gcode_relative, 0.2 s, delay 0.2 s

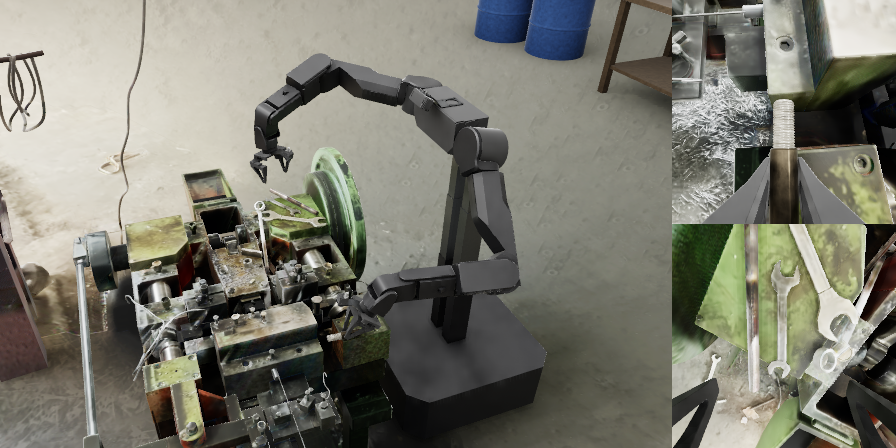R 504 -285 124, -8 15 -99, 86 52 0, 100. L 470 396 -16, 62 -3 -78, -5 -100 0, 21. Camera 871 1506 1155, -26 -78 -56, -95 32 0

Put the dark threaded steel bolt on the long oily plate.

T1 G91 G1 X0.0 Y0.0 Z0.0 A0.0 B0.0 C0.0 S99.9
T2 G91 G1 X-0.3 Y0.0 Z19.5 A-0.1 B0.3 C0.1 S0.0
